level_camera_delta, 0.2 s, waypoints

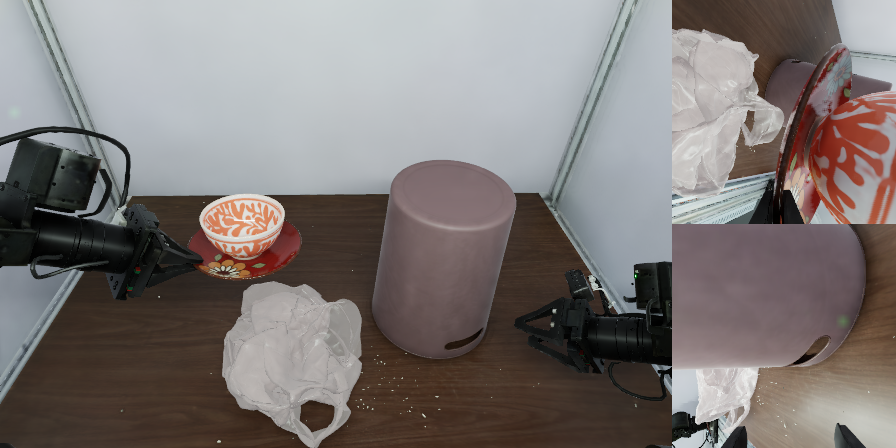R 298 546 403, -70 53 48, 60 80 -1, 54. L -196 396 410, 68 60 42, 48 -80 37, 4. Camera 661, 0 63 78, 100 1 0

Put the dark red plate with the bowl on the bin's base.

R500500500501500500501 L532439508511496492496
